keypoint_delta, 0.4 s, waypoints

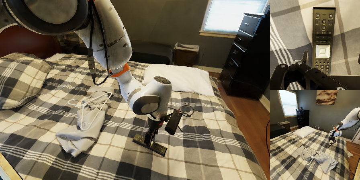R 109 590 465, -1 100 -2, -49 -2 -87, 88. Camera 660, 2 53 85, 100 -4 0

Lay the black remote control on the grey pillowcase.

R492543514501498504501501504
